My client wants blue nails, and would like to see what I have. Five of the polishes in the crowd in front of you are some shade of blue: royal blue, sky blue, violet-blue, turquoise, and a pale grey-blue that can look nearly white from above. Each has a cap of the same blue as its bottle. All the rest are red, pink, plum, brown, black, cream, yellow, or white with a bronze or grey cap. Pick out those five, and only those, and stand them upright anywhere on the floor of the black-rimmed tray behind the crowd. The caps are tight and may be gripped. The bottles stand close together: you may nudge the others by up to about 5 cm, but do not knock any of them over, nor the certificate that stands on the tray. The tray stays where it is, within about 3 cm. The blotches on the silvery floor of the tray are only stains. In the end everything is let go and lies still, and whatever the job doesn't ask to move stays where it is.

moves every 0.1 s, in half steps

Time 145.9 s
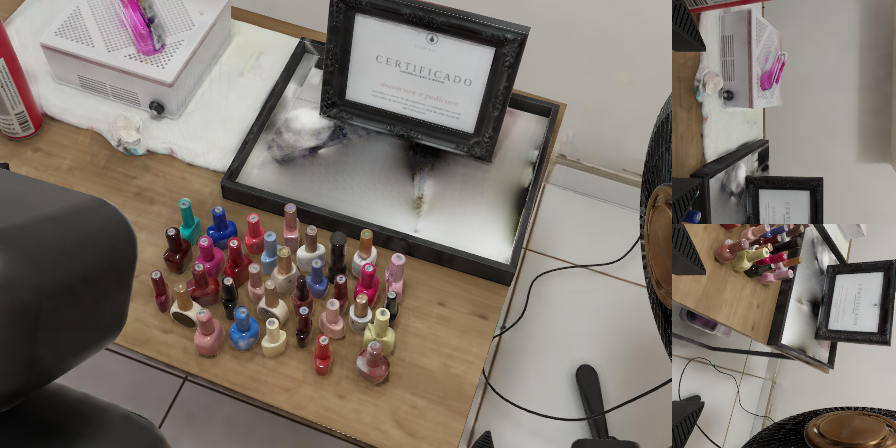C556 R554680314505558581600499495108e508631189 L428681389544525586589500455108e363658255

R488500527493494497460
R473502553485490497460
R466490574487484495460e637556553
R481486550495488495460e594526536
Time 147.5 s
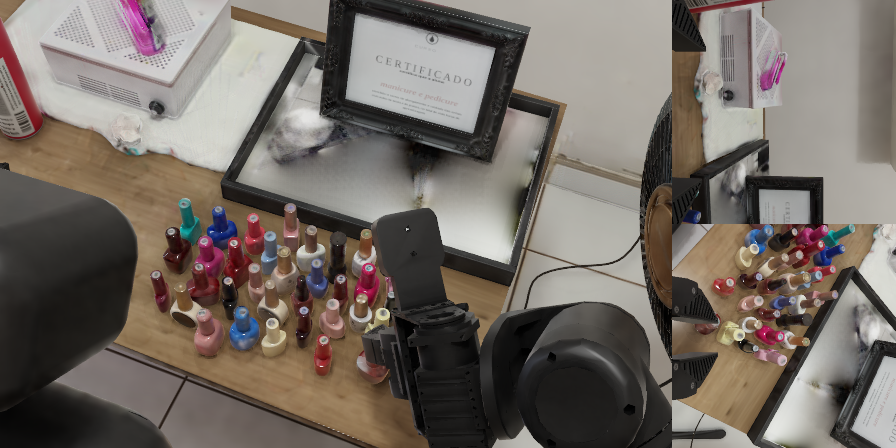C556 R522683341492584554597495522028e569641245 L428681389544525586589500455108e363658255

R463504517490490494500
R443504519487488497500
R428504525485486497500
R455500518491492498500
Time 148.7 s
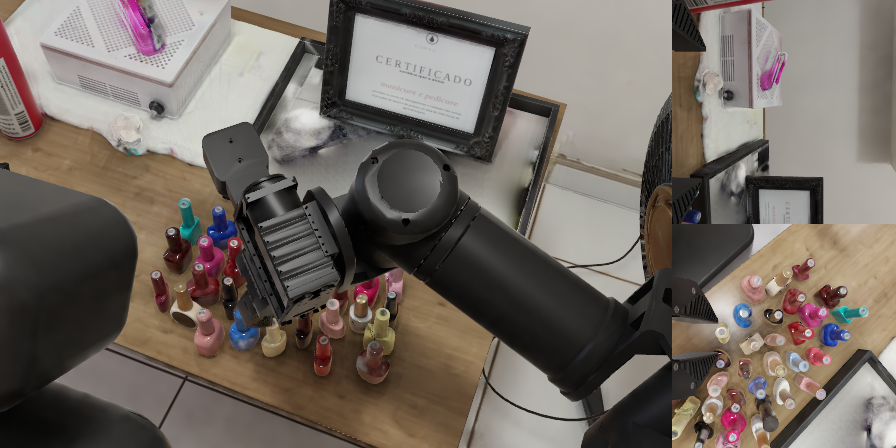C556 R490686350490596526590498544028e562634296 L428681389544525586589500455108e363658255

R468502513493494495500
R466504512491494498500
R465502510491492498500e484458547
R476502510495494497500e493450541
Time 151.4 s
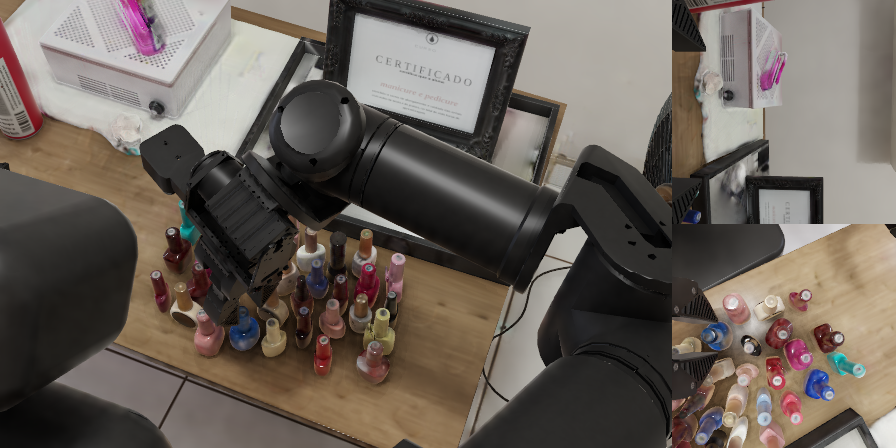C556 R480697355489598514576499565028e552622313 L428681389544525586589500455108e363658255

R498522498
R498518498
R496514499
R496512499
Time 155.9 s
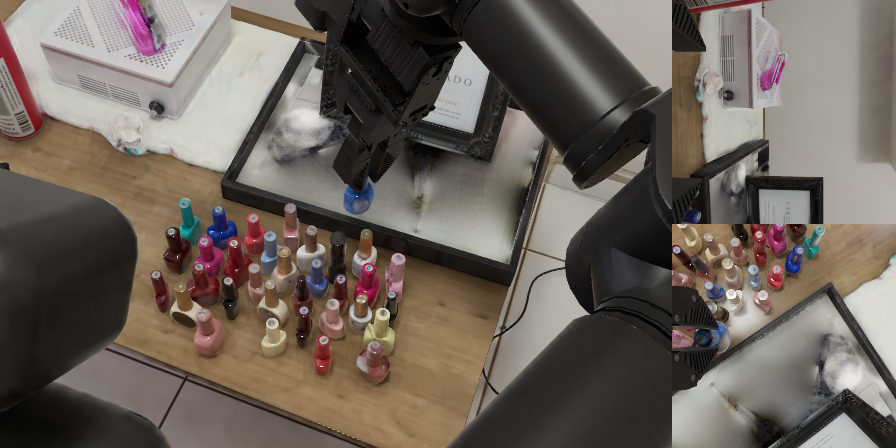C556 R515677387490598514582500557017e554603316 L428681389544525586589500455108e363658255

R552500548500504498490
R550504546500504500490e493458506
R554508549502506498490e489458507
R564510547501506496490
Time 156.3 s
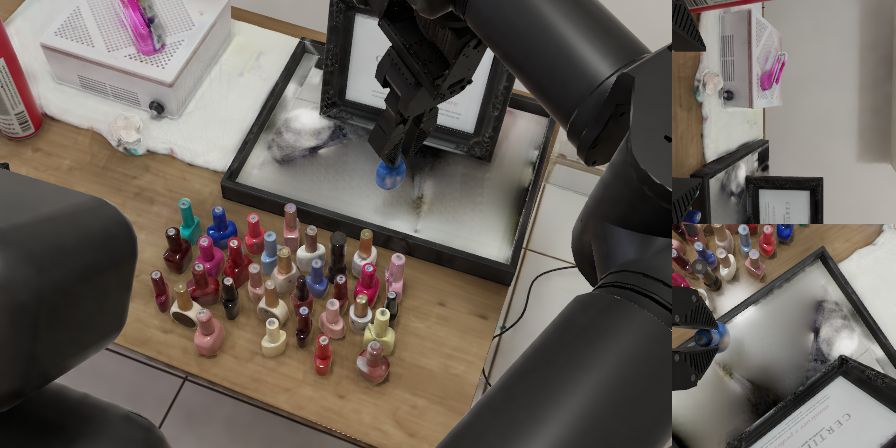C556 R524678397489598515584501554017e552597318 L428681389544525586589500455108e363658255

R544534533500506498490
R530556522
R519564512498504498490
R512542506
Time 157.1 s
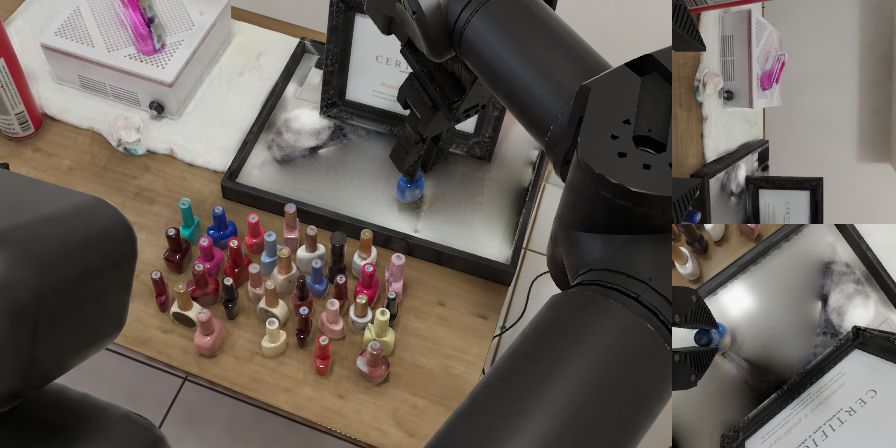C556 R531692402491598515586500552017e549603320 L428681389544525586589500455108e363658255

R500524500
R500520498e498500502
R500516498e498496502
R504512501
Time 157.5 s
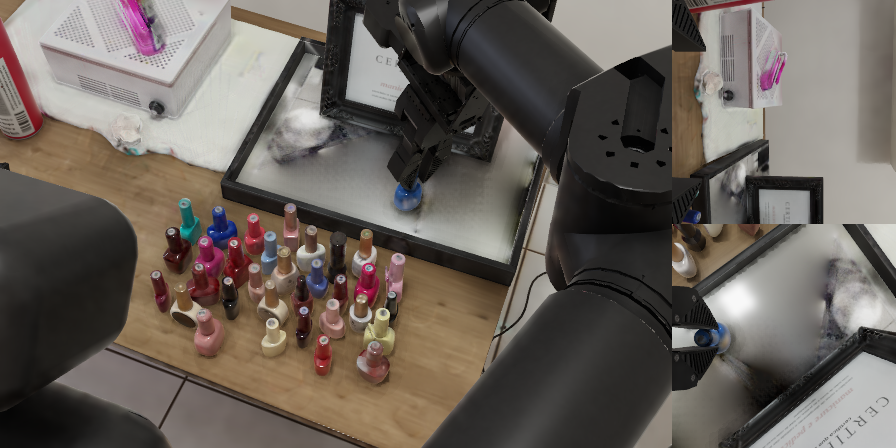C556 R530697402491599515586500552017e549604320 L428681389544525586589500455108e363658255

R502510502
R500512500500502500490
R500514500
R498510500
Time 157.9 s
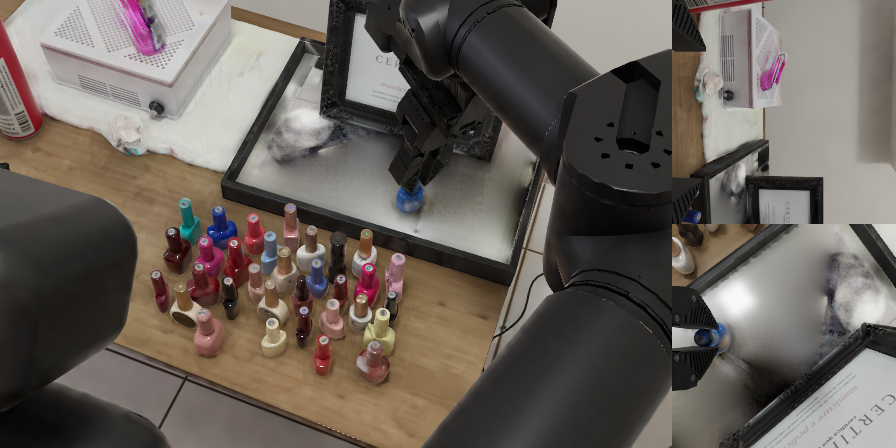C556 R531698402492599515586500551017e548605320 L428681389544525586589500455108e363658255

R498504500
hold
hold
R498500500500500500514
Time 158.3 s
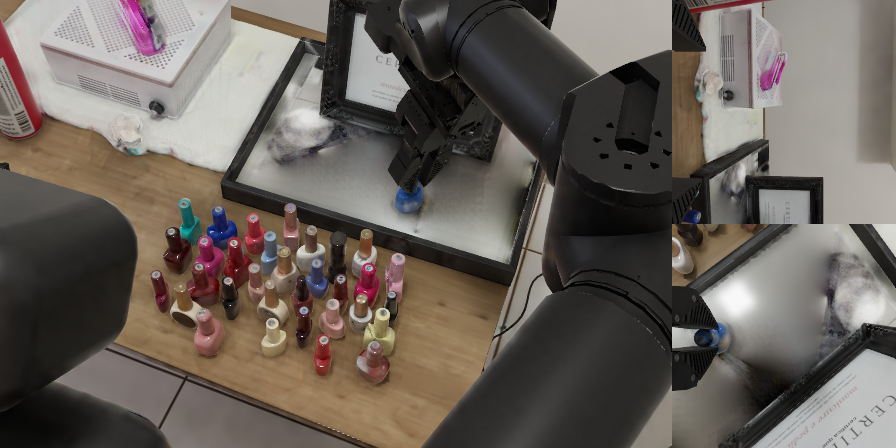C556 R531699402491599515586500551017e548604320 L428681389544525586589500455108e363658255

R498500500500500500513
R498462498500500500510
R498424498
R470426503505488503500
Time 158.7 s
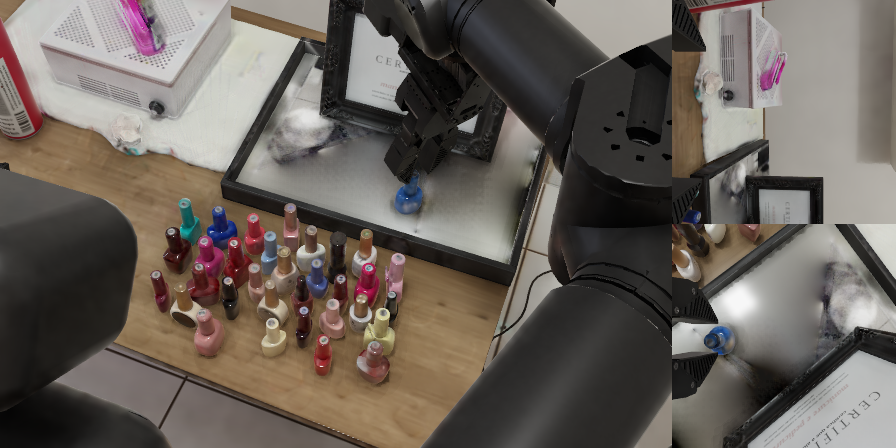C556 R530693401492599514586500551028e549601320 L428681389544525586589500455108e363658255

R442454497506476507500
R442478491504476507500
R445490492503478505500
R438500490505474505500
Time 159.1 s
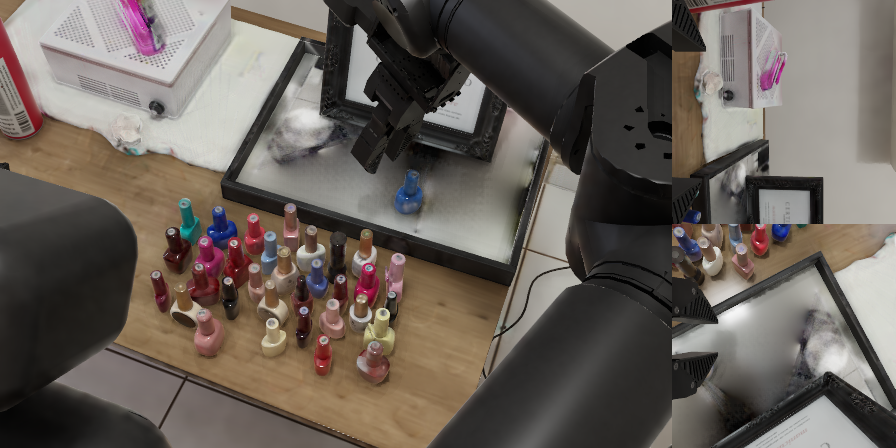C556 R517686400483597516575502566028e551598319 L428681389544525586589500455108e363658255

R436504488503474505500
R437504486503476505500
R434504488505474505500
R434506488504474507500
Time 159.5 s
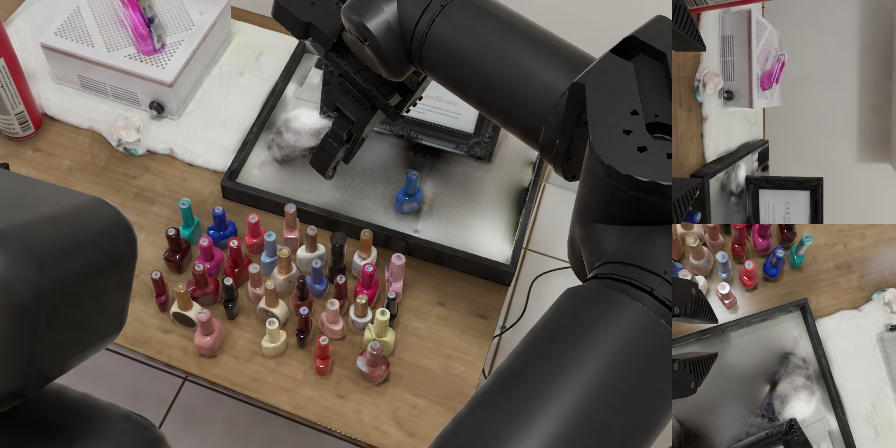C556 R503687399476596515562503579028e551599319 L428681389544525586589500455108e363658255

R435508486503476505500
R433508485503474505500e493520506
R433508485501474506500e493522506
R429508487502474508500
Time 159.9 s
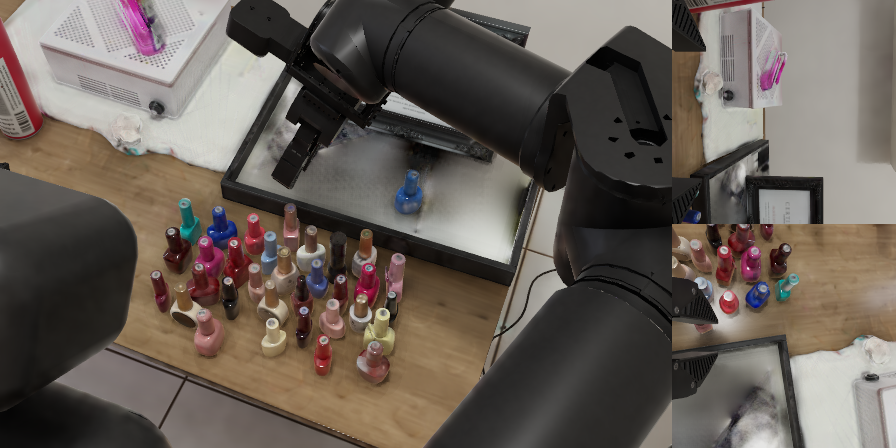C556 R490688396470594513547503588028e549601320 L428681389544525586589500455108e363658255

R426506488504472507500
R435508486503476505500
R435510484503476505500
R433508487504474507500
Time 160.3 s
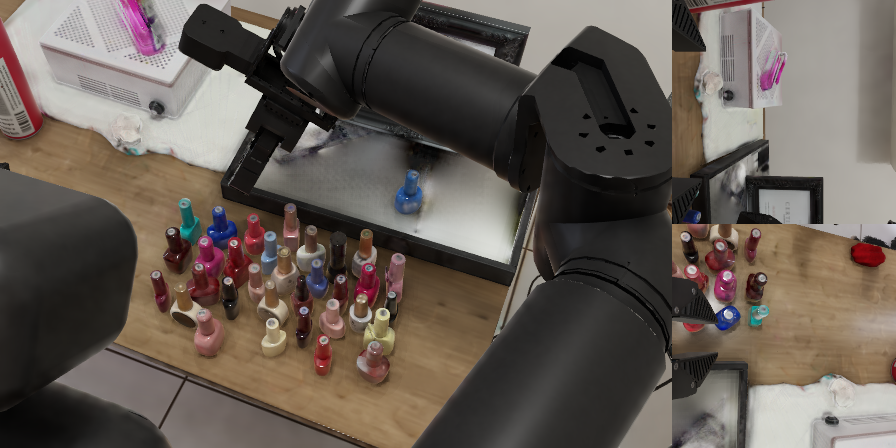C556 R476689395463592509529502596028e546603322 L428681389544525586589500455108e363658255

R437508486503476505500
R465506492501488504500
R472506492500490502500e493516504
R472504494502488502500e493518504
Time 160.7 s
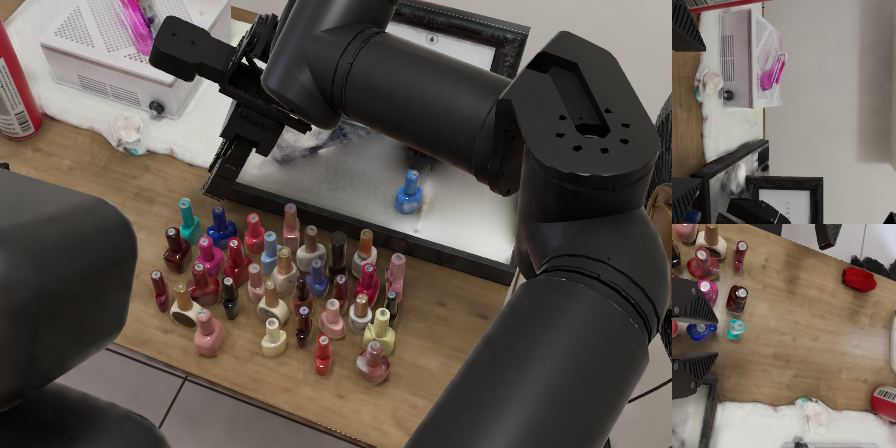C556 R468690393460591507519501598028e543605323 L428681389544525586589500455108e363658255

R465504492501488504500
R472502494501490504500
R481502496500492502500
R487504497
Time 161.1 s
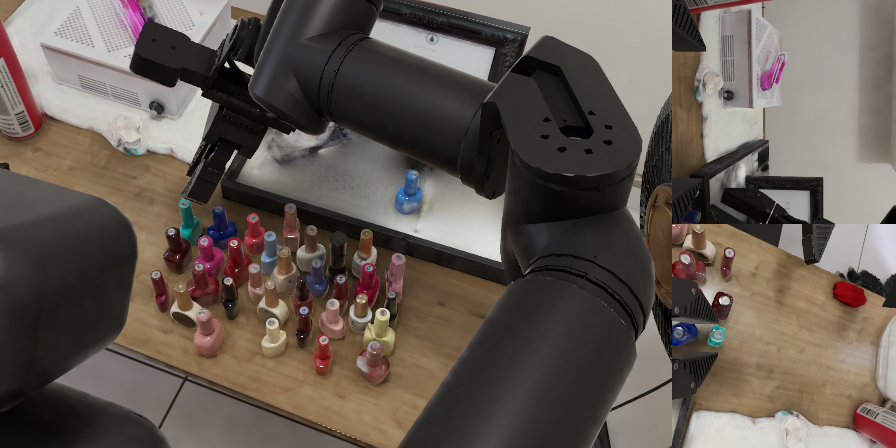C556 R463690392458590505512501599028e542606324 L428681389544525586589500455108e363658255

R487504497500496502500
R487502497500496502500
R491502496500496500500
R489502498500494500500
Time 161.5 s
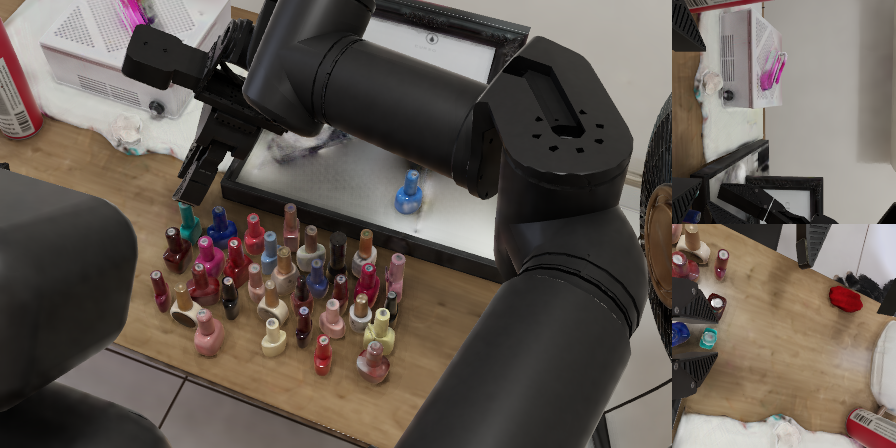C556 R461690392457590504509500600028e541607325 L428681389544525586589500455108e363658255

R491502498
R496502499
hold
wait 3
R500520500
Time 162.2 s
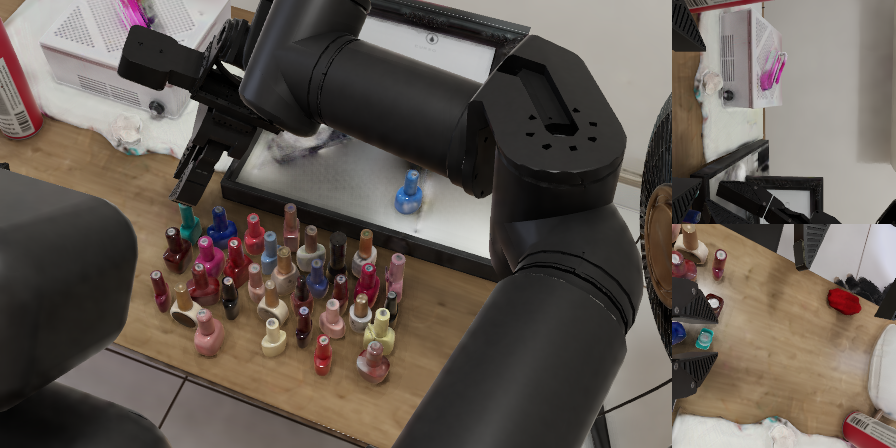C556 R460690392457590503508500600028e540607325 L428681389544525586589500455108e363658255

R500534500
R502536500
R500528500
R500522502
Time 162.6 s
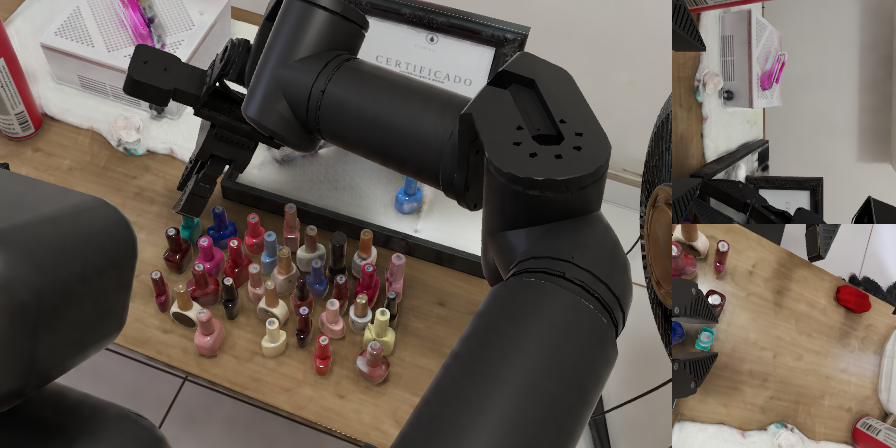C556 R460697392457590503508500600028e539610325 L428681389544525586589500455108e363658255

R500518500
R500514502
R500512500e501518496
R500512500e503518495
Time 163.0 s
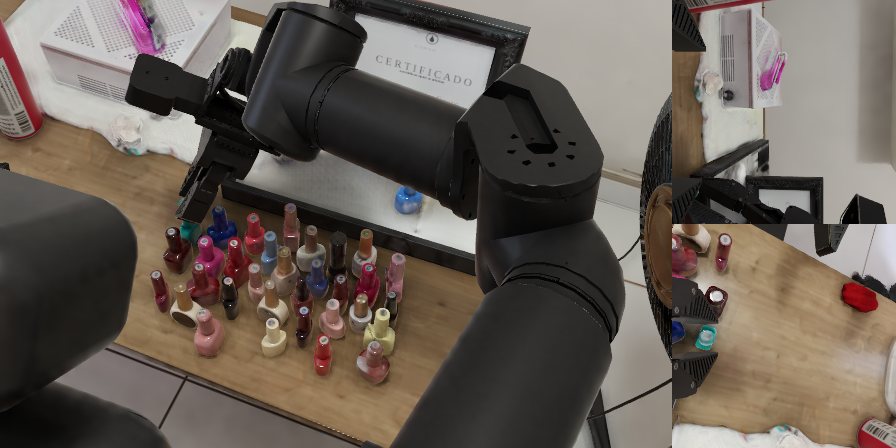C556 R460700392457590503508500600028e538613325 L428681389544525586589500455108e363658255

R498510498
R500510502
R500504502
hold
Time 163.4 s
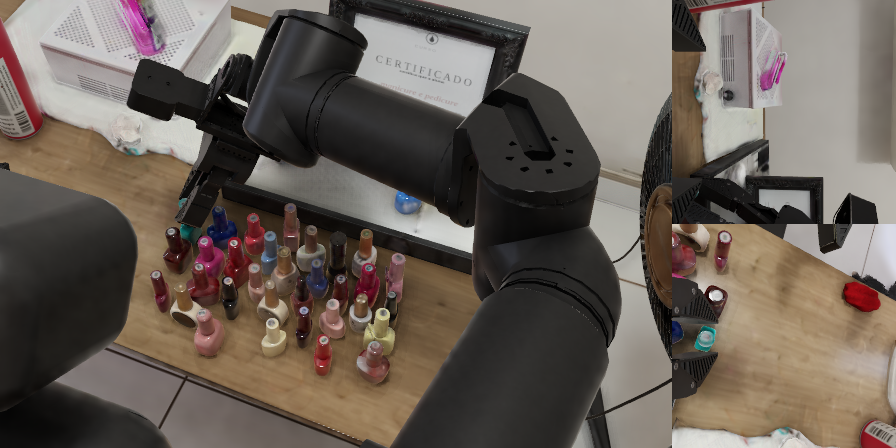C556 R460701392457590503508501600028e538614325 L428681389544525586589500455108e363658255

hold
hold
R500500500502500502479
R500500500502500502479
R502500500500500500485
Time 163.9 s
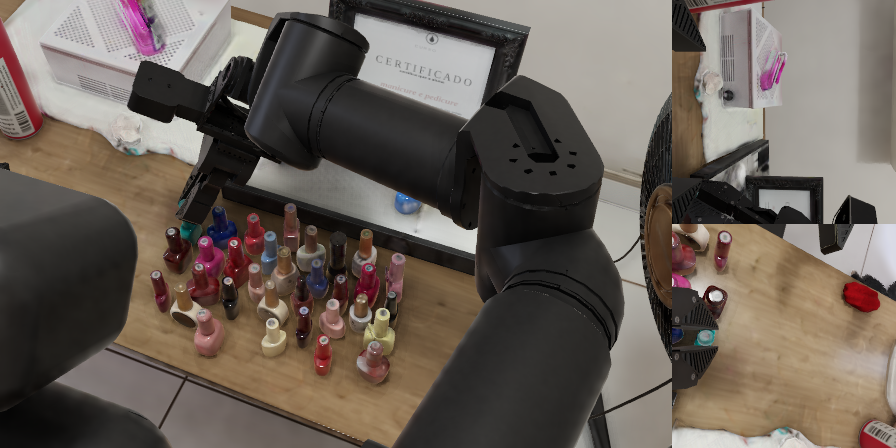C556 R460702391456590503508500600015e539615324 L428681389544525586589500455108e363658255

R500500502500500500493
R500500502500500500493
R500498502500500500493
R500482502
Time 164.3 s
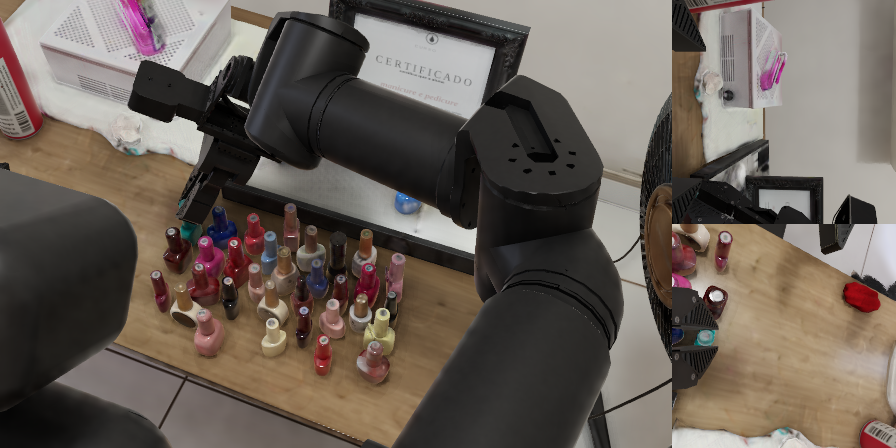C556 R460701392456590503508500600015e539614325 L428681389544525586589500455108e363658255

R500468502
R498434500
R500410500
R499386504
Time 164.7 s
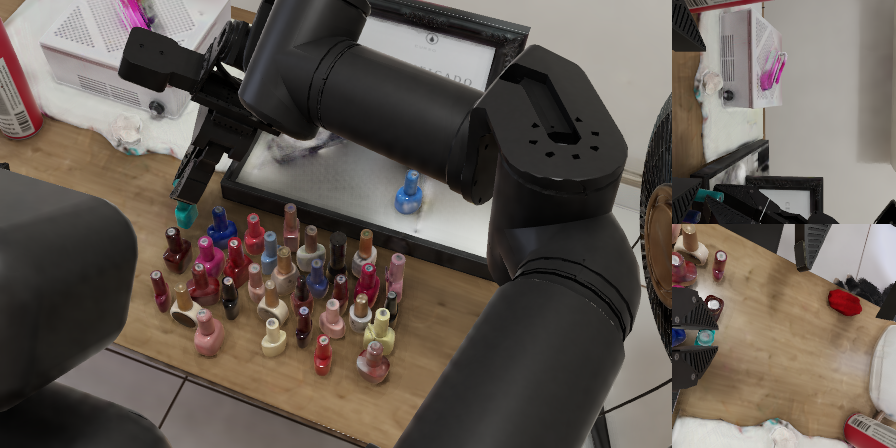C556 R460688391456590503508501600015e540608325 L428681389544525586589500455108e363658255

R499378504
R499422506e508478498
R501472504e503504497
R499502496
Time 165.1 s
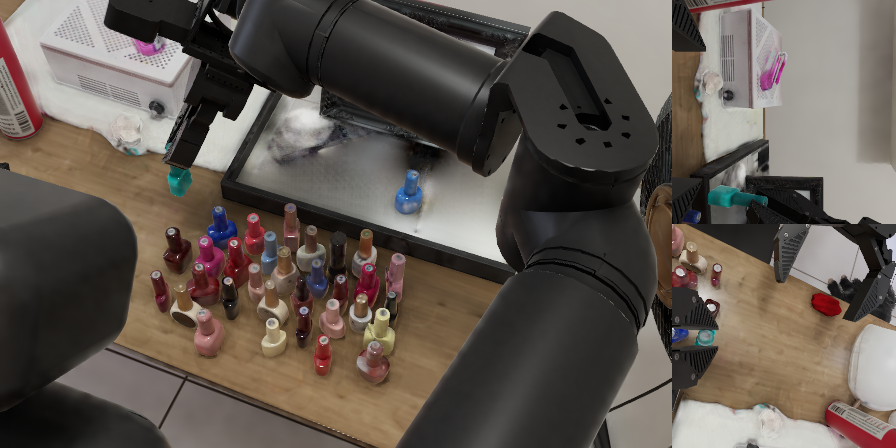C556 R460675392457590504508500600015e541603324 L428681389544525586589500455108e363658255

hold
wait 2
R524500517500506500490
R549500534500512500490
R564502547500516500490
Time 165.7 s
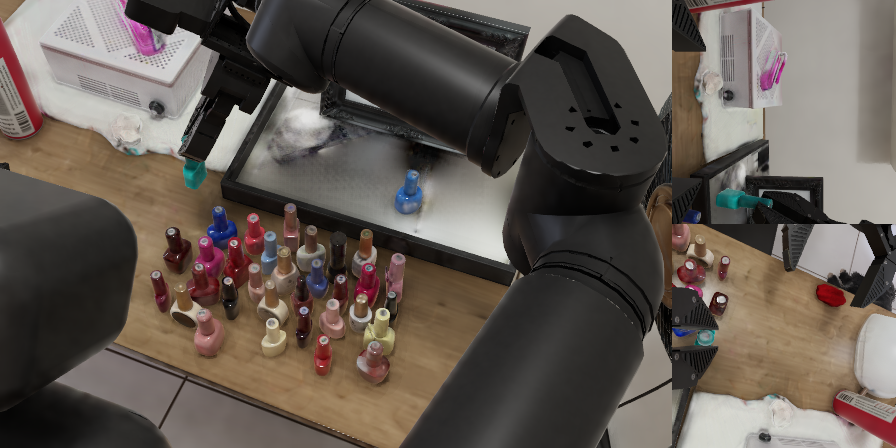C556 R464675395456590505511500599015e542603324 L428681389544525586589500455108e363658255

R542502531500510500490
R542502529500510500490
R549502536500512500490
R564502545500514500490
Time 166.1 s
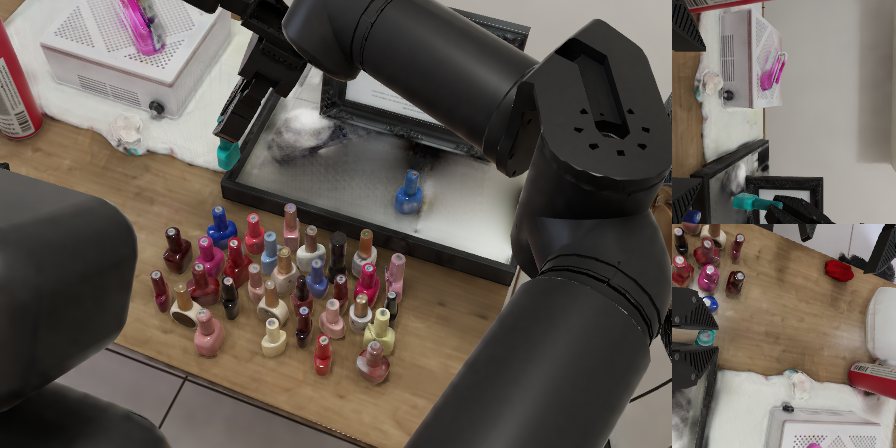C556 R475675403457590509521500598015e544603323 L428681389544525586589500455108e363658255

R542502529500508500490
R542506531500510498490
R552508537500512500490
R561510543502514500490e498518500
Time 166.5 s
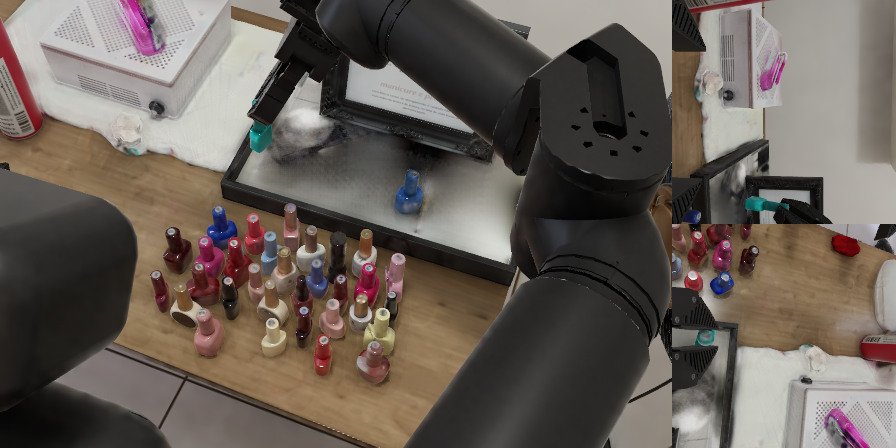C556 R485676411458590513528500596015e544604323 L428681389544525586589500455108e363658255

R539508526500510500490e498516500
R522530517498510500490
R523552519500512500490
R525564519500514500490
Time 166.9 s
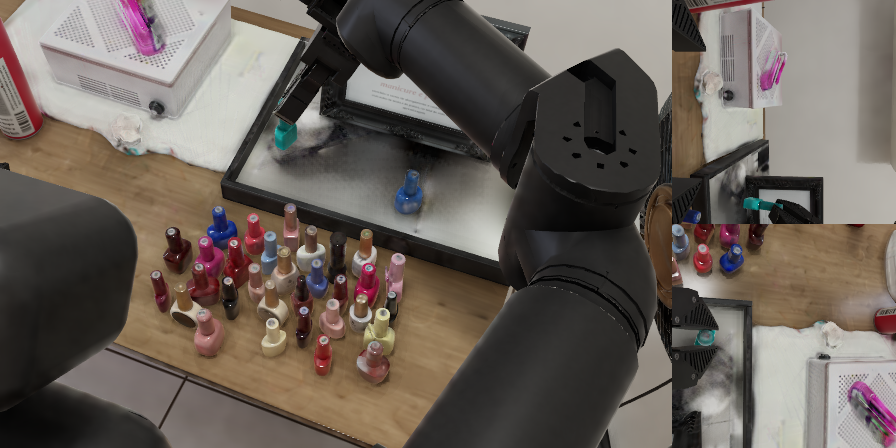C556 R491683415459590516536500593015e543608323 L428681389544525586589500455108e363658255

R516542509498510500490
R503534503
R498536502
R500540498500502500490
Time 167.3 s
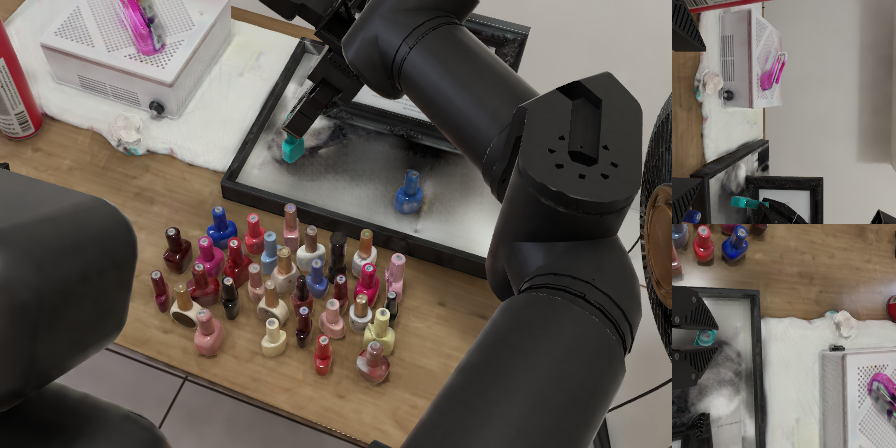C556 R493690416459590517539500592015e541612324 L428681389544525586589500455108e363658255

R500532498
R498524498
R498520500500502498490
R500518500
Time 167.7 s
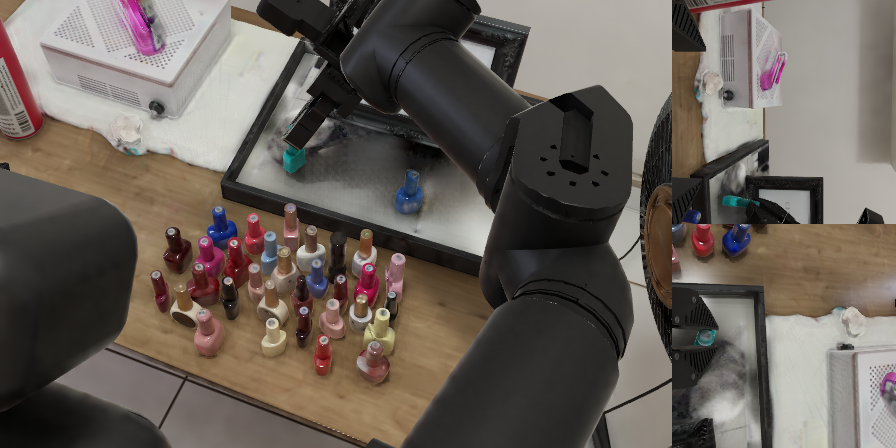C556 R493695416460590518541500591015e541615323 L428681389544525586589500455108e363658255

R500514500e497516497
R500514500e499518496
R496514499
R496512499
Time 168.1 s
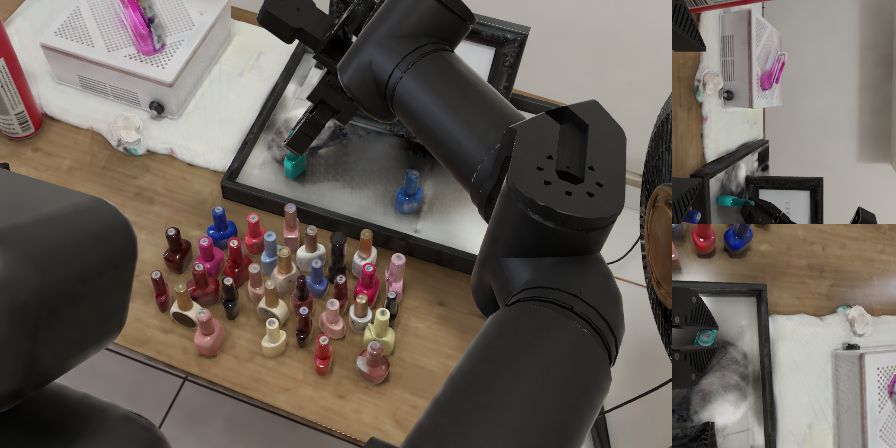C556 R493698416460590517541500591015e540617323 L428681389544525586589500455108e363658255

R498508500
R498504500
hold
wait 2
R498498502502500500515
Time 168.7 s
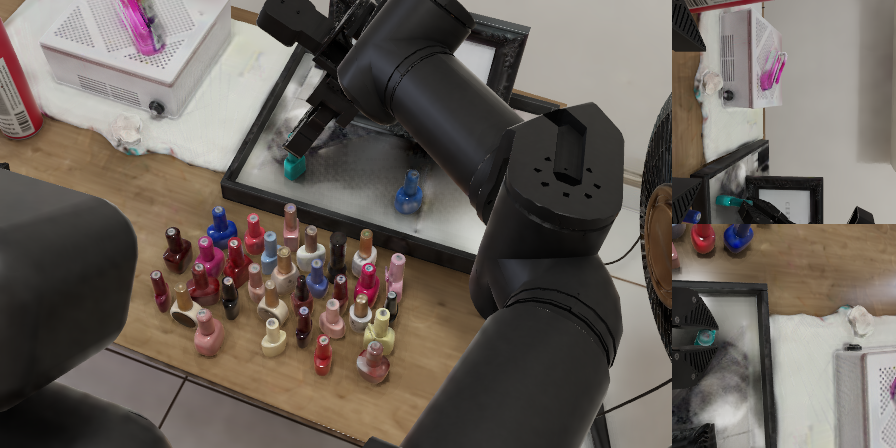C556 R493698416460590518541500591016e540617323 L428681389544525586589500455108e363658255

R498498500502500500515
R497462497500500500512
R499426496500502500506
R480432482
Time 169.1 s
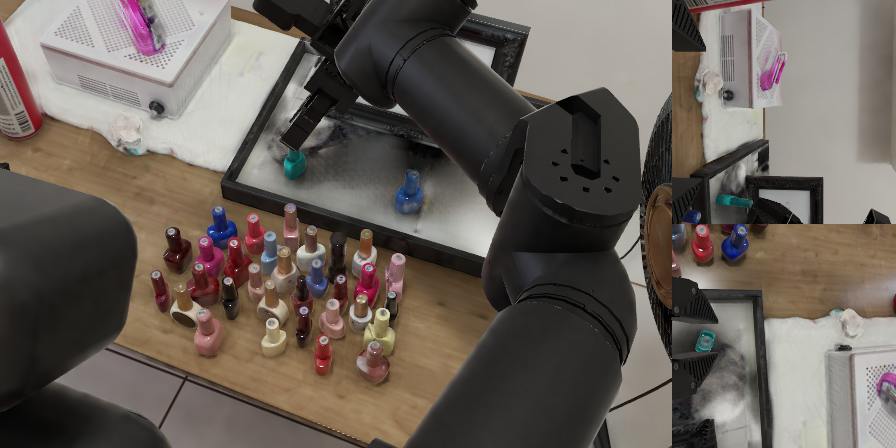C556 R492690415461590518542500591028e542615323 L428681389544525586589500455108e363658255

R460462460
R450484444
R450494444
R452506443
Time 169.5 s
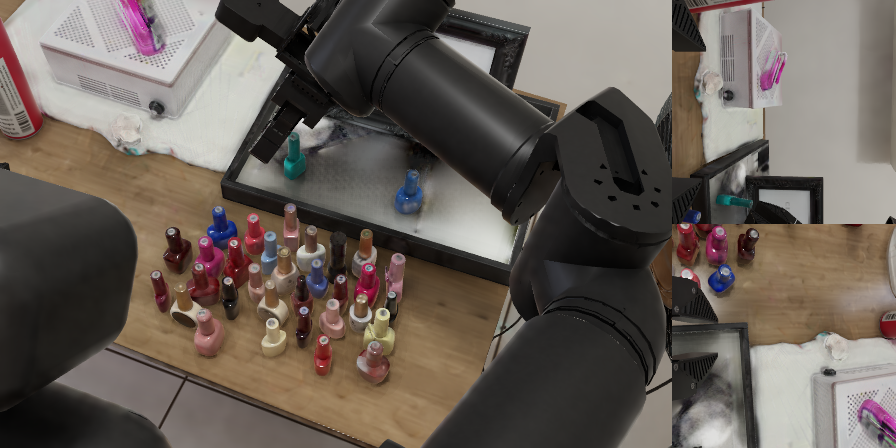C556 R483687405461590519542499591029e547614320 L428681389544525586589500455108e363658255

R455510445
R466506461e504528491
R472506467e502526491
R472506469
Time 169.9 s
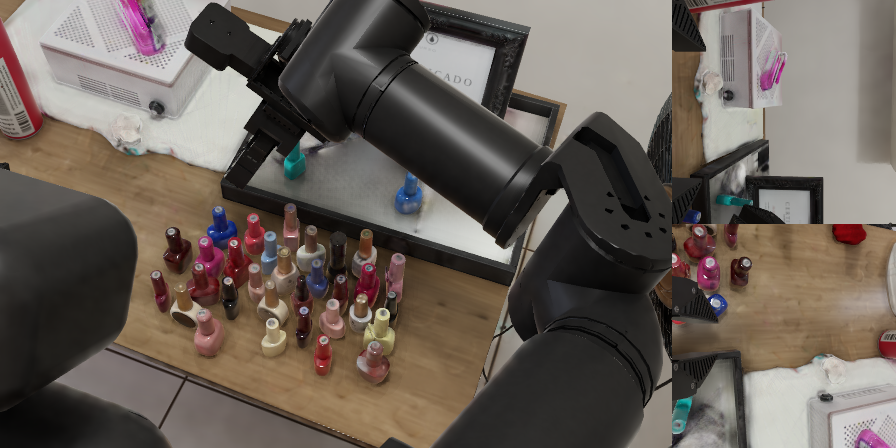C556 R476689397461590519542499591029e548619318 L428681389544525586589500455108e363658255

R474506469
R482504475
R485502481
R488502484
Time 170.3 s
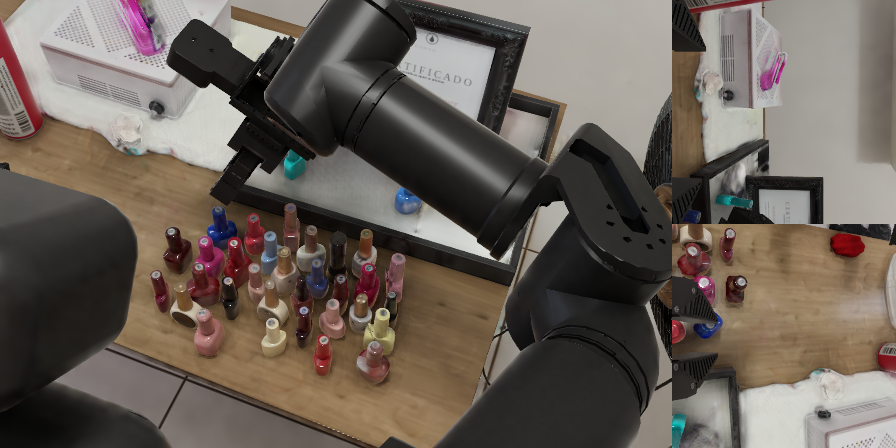C556 R473690393461590519542500591029e548621318 L428681389544525586589500455108e363658255

R489502488
R491502488
R491500490
R489500488
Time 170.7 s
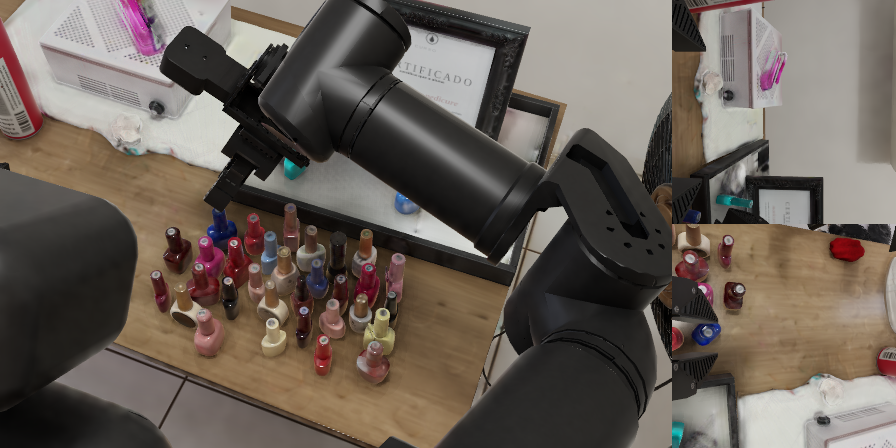C556 R471690391461590519542500591029e547622317 L428681389544525586589500455108e363658255

R489502488
R492500492
R495500495
hold
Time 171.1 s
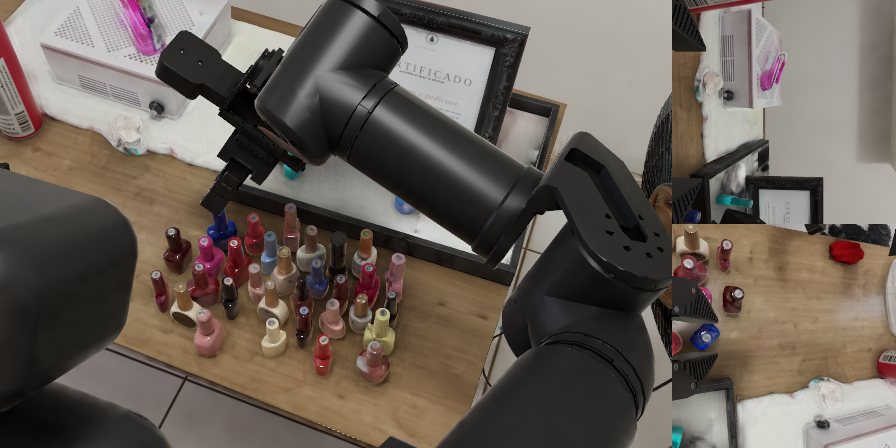C556 R470691390460590519542500591029e547623317 L428681389544525586589500455108e363658255

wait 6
R500518500
R500532500
R502538500
R502530500
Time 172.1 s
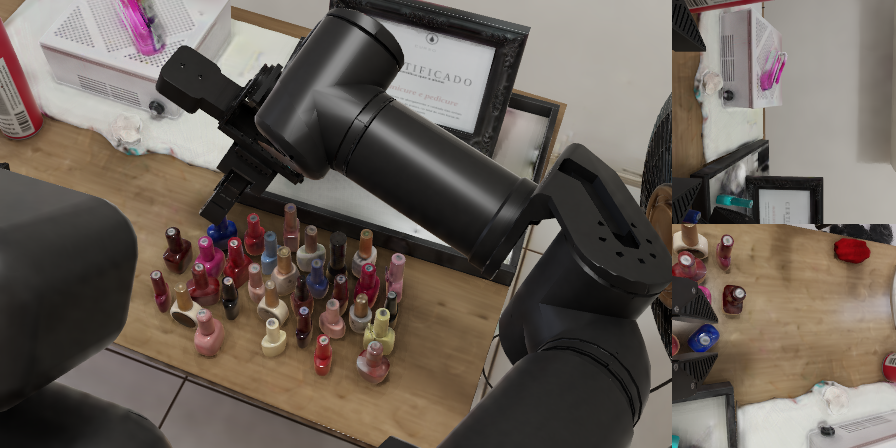C556 R470696389460590518541500591029e547625316 L428681389544525586589500455108e363658255

R500524502
R500520502
R502516502
R502514502
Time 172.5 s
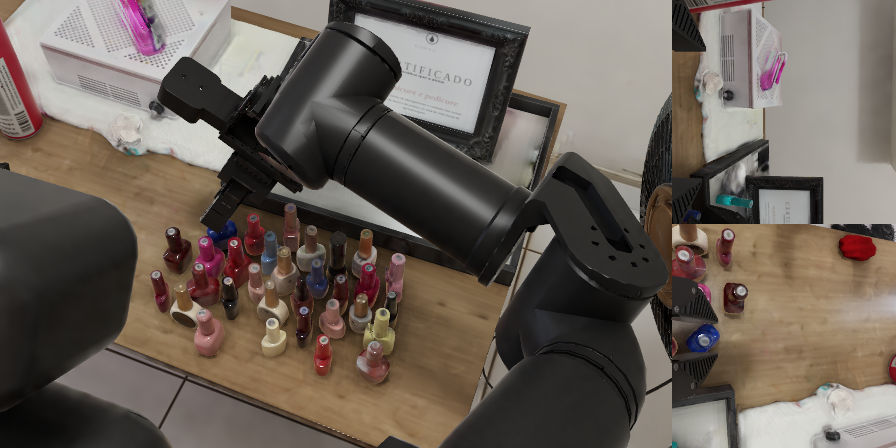C556 R470699390460590518541500591029e547627316 L428681389544525586589500455108e363658255

R502514502
R502514502
R502514502
R502510502
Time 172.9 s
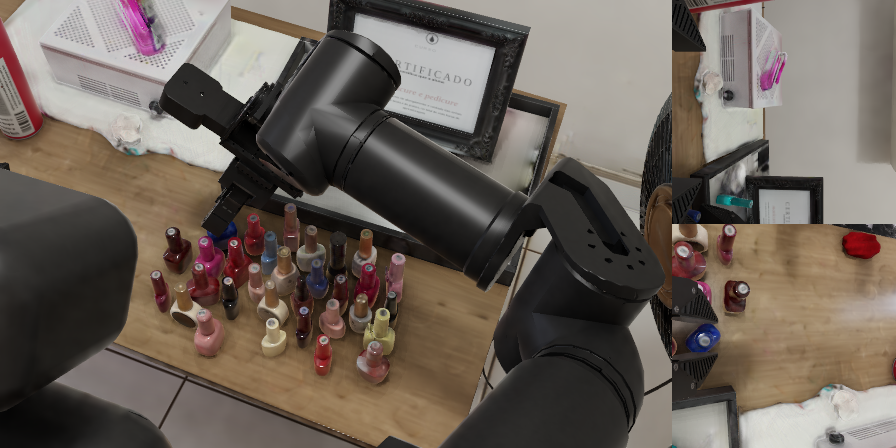C556 R470701389460590518541500591029e546628316 L428681389544525586589500455108e363658255

R502506502
hold
hold
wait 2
R500500500500500500478
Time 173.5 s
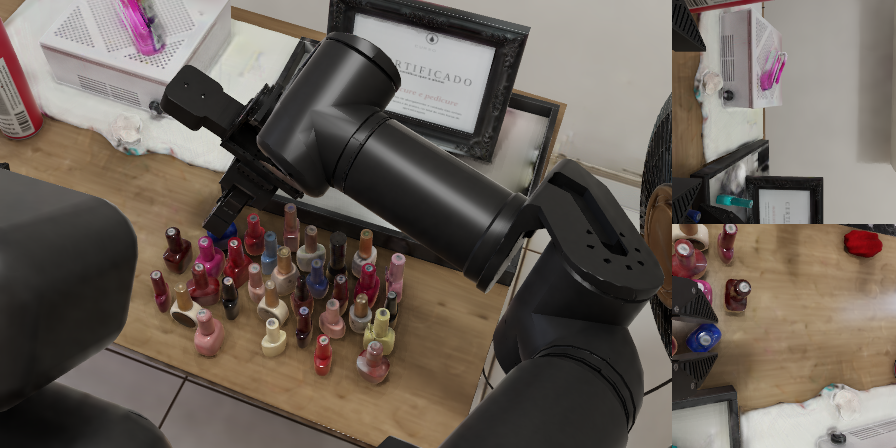C556 R470702390460590518542500591026e546628316 L428681389544525586589500455108e363658255

R500500500500500500478
R500500500500500500484
R500500500500500500491
R500500500500500500491
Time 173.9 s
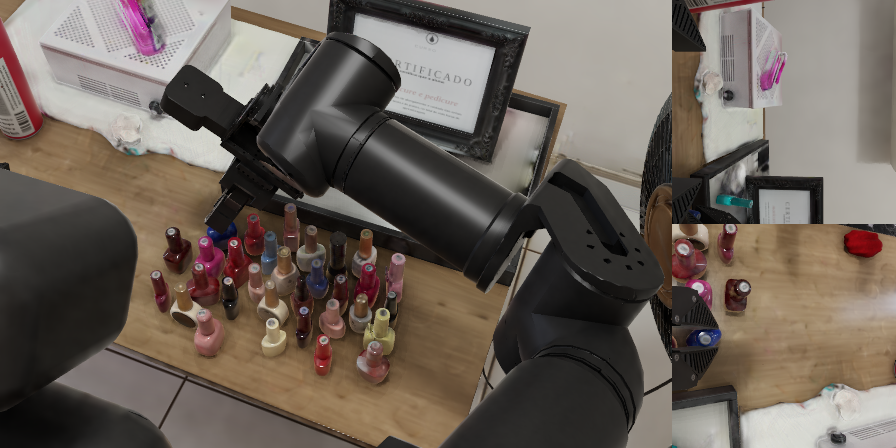C556 R470702390460590518542500591017e546628316 L428681389544525586589500455108e363658255

R500500500500500500491
R500484500
R500468500
R498430502
R498404502
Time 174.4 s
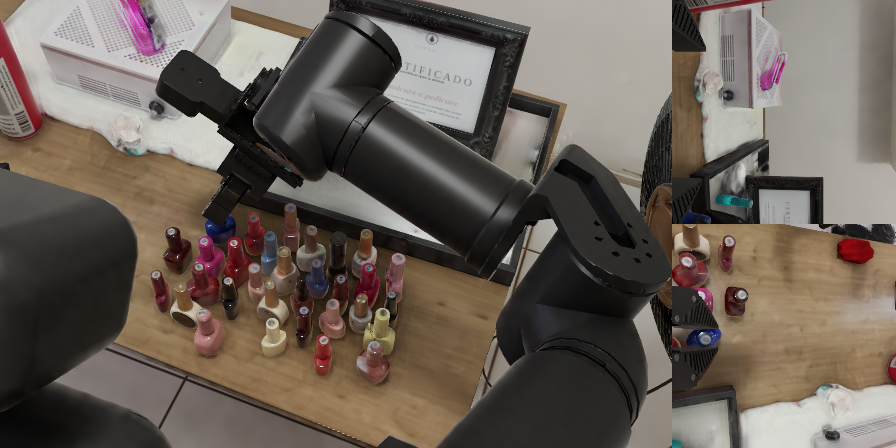C556 R470696389461590517542501591017e547625317 L428681389544525586589500455108e363658255

R499384506
R499376506
R499420506
R497468507
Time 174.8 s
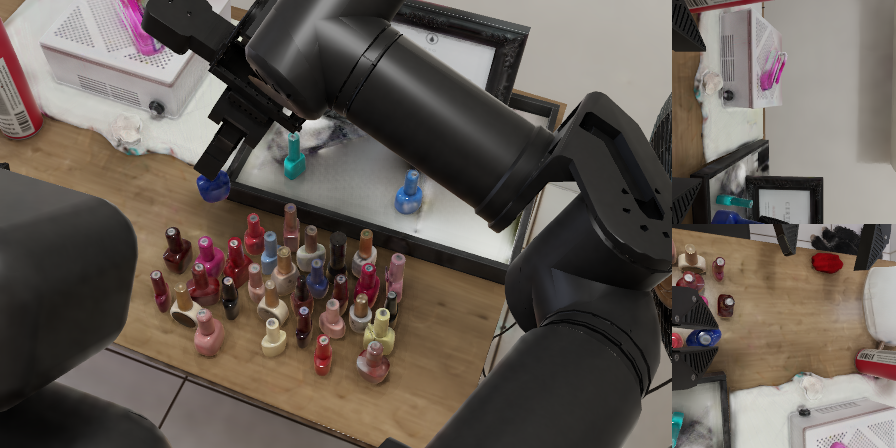C556 R470676390460590519542499591017e547616319 L428681389544525586589500455108e363658255

hold
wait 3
R526498515
R550498532
R572498545
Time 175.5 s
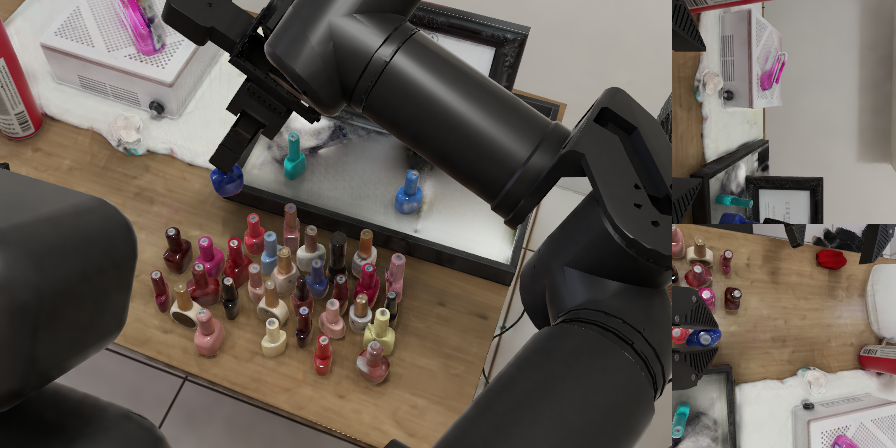C556 R475676393460590518541500591017e549614318 L428681389544525586589500455108e363658255

R550500530
R549500528
R555500535
R571500543
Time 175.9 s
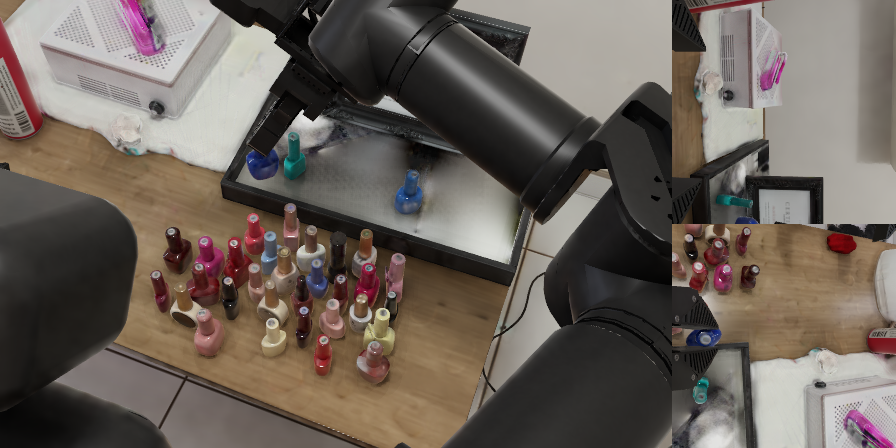C556 R486676400460590518541500591017e552610317 L428681389544525586589500455108e363658255

R550500530
R547502528
R555504535
R569506542
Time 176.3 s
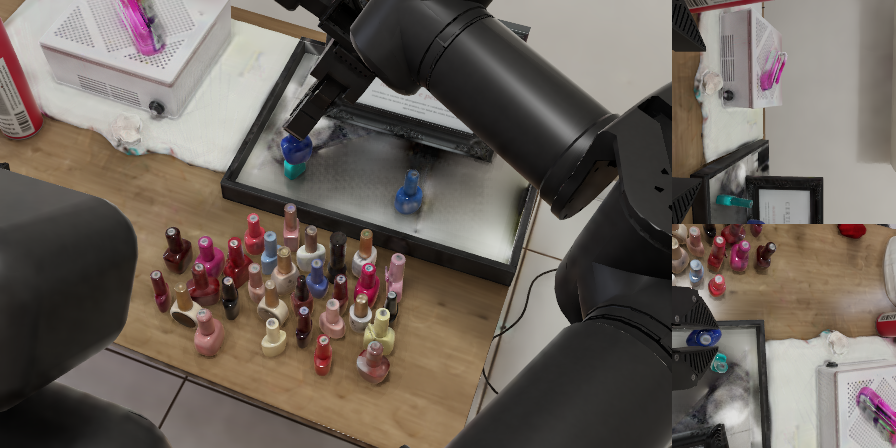C556 R496676406460590518541500591017e553609316 L428681389544525586589500455108e363658255

R547504528
R534528521
R529550520
R532564515
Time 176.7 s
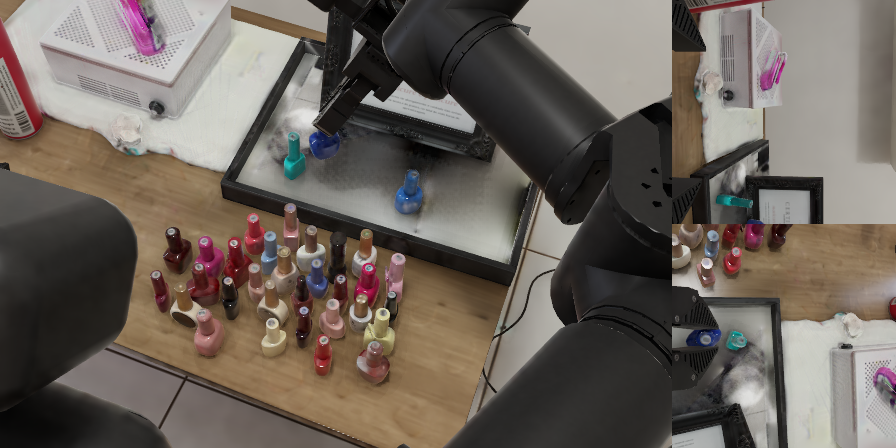C556 R504682411460590519541499591017e552611317 L428681389544525586589500455108e363658255

R520544508e490530502
R507538503e492530500
R496538501
R498540498
